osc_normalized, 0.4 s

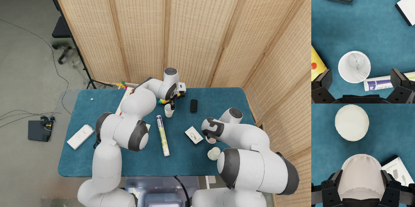R 409 -319 123, 2 9 -100, -8 99 8, 54. L 623 -47 183, 2 -9 -100, -100 -8 -1, 85. Camera -84 22 1249, 55 4 -83, 5 -100 -1

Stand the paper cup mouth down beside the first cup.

[-0.011, -0.010, -0.143, -0.048, 0.001, 0.005, -0.27, 0.012, 0.008, -0.140, 0.041, -0.002, 0.003, -1.00]
